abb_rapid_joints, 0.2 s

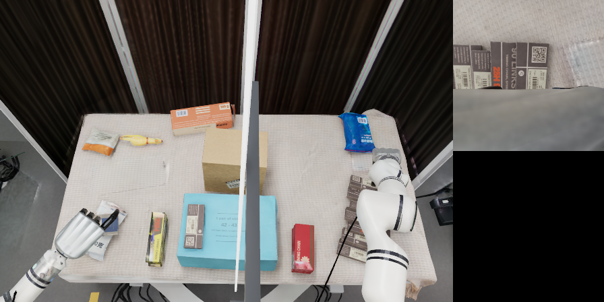R joints 75 -82 -42 -43 24 -3 -34, 522 -431 70, -19 24 -95, 93 -26 -25, 67, tips -21 80 131, -34 135 145, -31 76 88, -43 78 70, -59 76 60. L joints 9 -88 -57 -47 -15 -95 170, 300 362 207, 56 -34 -76, 43 -66 61, 86, tips 2 72 139, 15 144 149, 19 75 87, 34 77 76, 49 78 63. Camera -33 17 1200, 49 2 -87, 3 -100 -1
T_ROB_R: MoveAbsJ [74.6,-82.0,-41.9,-42.6,24.0,-2.8,-33.5], vmax, fine, tool0;
T_ROB_R: g_MoveTo 66.6;
T_ROB_R: Set_thumb [-21.1,80.5,131.3];
T_ROB_R: Set_index [-33.7,135.0,144.8];
T_ROB_R: Set_middle [-30.8,75.9,88.5];
T_ROB_R: Set_ring [-42.9,78.0,69.9];
T_ROB_R: Set_little [-58.9,75.9,60.5];
T_ROB_L: MoveAbsJ [8.9,-87.6,-56.6,-47.0,-14.6,-94.8,170.1], vmax, fine, tool0;
T_ROB_L: g_MoveTo 86.4;
T_ROB_L: Set_thumb [2.1,72.5,138.7];
T_ROB_L: Set_index [14.9,144.2,149.4];
T_ROB_L: Set_middle [19.3,75.4,86.9];
T_ROB_L: Set_ring [33.9,76.7,75.5];
T_ROB_L: Set_little [49.0,78.5,62.9];

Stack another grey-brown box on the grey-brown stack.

T_ROB_R: MoveAbsJ [74.6,-85.2,-47.0,-38.6,26.0,-5.3,-29.6], vmax, fine, tool0;
T_ROB_R: g_MoveTo 72.6;
T_ROB_R: Set_thumb [-21.0,80.8,131.0];
T_ROB_R: Set_index [-33.7,134.6,144.8];
T_ROB_R: Set_middle [-30.7,75.9,88.4];
T_ROB_L: g_MoveTo 89.8;
T_ROB_L: Set_thumb [2.1,72.7,138.5];
T_ROB_L: Set_index [15.0,143.8,149.4];
T_ROB_L: Set_middle [19.3,75.4,86.8];
